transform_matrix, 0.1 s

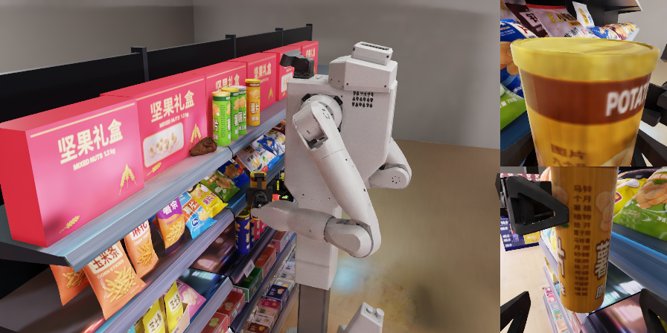R 234 -73 332, 44 90 0, 90 -44 0, 89. L 276 15 385, 39 -92 -2, -92 -39 2, 68. Camera -360 1677 1139, 35 -87 -34, -93 -38 0
right matrix: -0.002 0.898 0.440 0.234 0.004 -0.440 0.898 -0.073 1.000 0.004 -0.003 0.332; gripper: 0.089
left matrix: 0.021 -0.920 0.392 0.276 -0.010 -0.392 -0.920 0.015 1.000 0.016 -0.018 0.385; gripper: 0.068

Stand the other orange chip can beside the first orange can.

right matrix: -0.011 0.902 0.433 0.235 0.008 -0.432 0.902 -0.071 1.000 0.013 -0.003 0.329; gripper: 0.090
left matrix: 0.012 -0.922 0.387 0.276 -0.010 -0.387 -0.922 0.014 1.000 0.007 -0.013 0.393; gripper: 0.062
